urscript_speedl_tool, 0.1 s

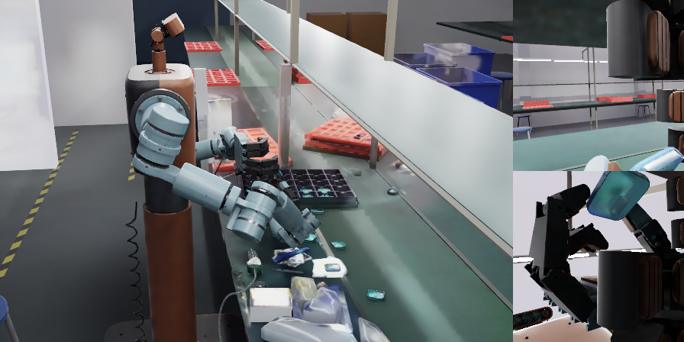R 64 675 1741, -1 -98 21, 58 -18 -80, 49, tips -72 -70 110, -82 -128 117, -61 -144 115, -14 -82 62, 5 -92 54. L 59 620 1755, 98 7 18, 20 -34 -92, 33, tips -67 78 103, -77 127 113, -49 126 108, -12 83 61, 8 92 54. Camera 853, 0 34 94, 100 0 0

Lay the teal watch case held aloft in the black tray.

speedl(in_tool([0.009, 0.050, -0.018, 0.00, 0.00, 0.00]), a=5) # right
rq_move(163) # right
set_thumb([0.000, 0.000, 0.000]) # right
set_index([0.000, 0.000, 0.000]) # right
set_middle([0.000, 0.000, 0.000]) # right
set_ring([0.000, 0.000, 0.000]) # right
set_little([0.000, 0.000, 0.000]) # right
speedl(in_tool([0.039, 0.001, -0.012, 0.00, 0.00, 0.00]), a=5) # left
rq_move(202) # left
set_thumb([0.000, 0.000, 0.000]) # left
set_index([0.000, 0.000, 0.000]) # left
set_middle([0.000, 0.000, 0.000]) # left
set_ring([0.000, 0.000, 0.000]) # left
set_little([0.000, 0.000, 0.000]) # left
